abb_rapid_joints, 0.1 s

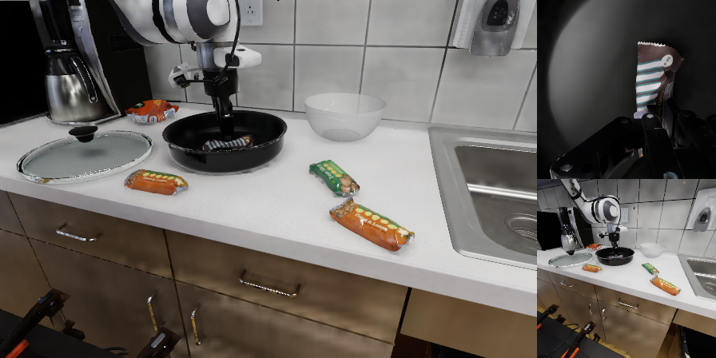R joints 6 27 -7 -108 2 134 53, 629 -15 23, -2 -3 -100, 84 54 -3, 13. Camera 9 -336 293, 83 30 -47, 33 -94 -2
MoveAbsJ [5.9,27.2,-7.3,-108.3,2.1,134.3,53.3], vmax, fine, tool0;
g_MoveTo 13.1;

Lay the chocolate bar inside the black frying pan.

MoveAbsJ [5.5,27.4,-6.8,-108.4,3.9,135.2,52.5], vmax, fine, tool0;
g_MoveTo 0.0;
